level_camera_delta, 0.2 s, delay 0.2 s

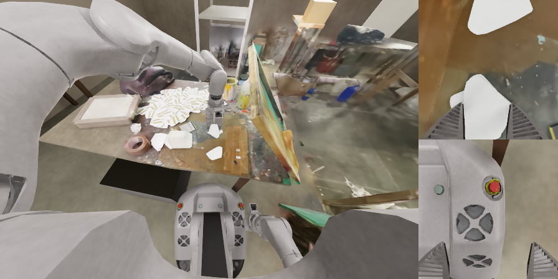R 253 939 -8, 0 100 4, 100 0 0, 119. L 35 576 479, 0 100 1, -99 0 -16, 65. Base. Head 0 55. Camera 609, 1 82 57, 100 -1 0

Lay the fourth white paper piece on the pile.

R500500500500500500500 L500508499500499500497 B500500500 E500499
